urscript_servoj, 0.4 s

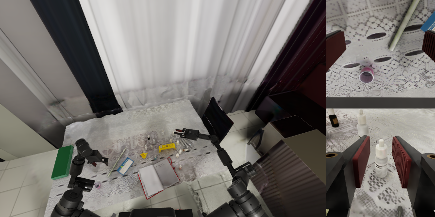R joints -74 61 93 -69 111 51 -79, 689 -175 85, 46 82 -34, 87 -49 -1, 27. L joints 50 72 -96 -112 -47 142 -50, 377 462 121, 0 -2 -100, 2 -100 2, 86. Camera -74 -48 1244, 68 0 -73, -4 -100 -3
servoj([-1.2969, 1.0687, 1.6242, -1.2074, 1.9384, 0.8948, -1.3790]) # right
rq_move(173) # right
servoj([0.8692, 1.2590, -1.6798, -1.9573, -0.8256, 2.4851, -0.8661]) # left
rq_move(0) # left

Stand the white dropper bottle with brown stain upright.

servoj([-1.3104, 1.0548, 1.6280, -1.2380, 1.9328, 0.8831, -1.3619]) # right
rq_move(169) # right
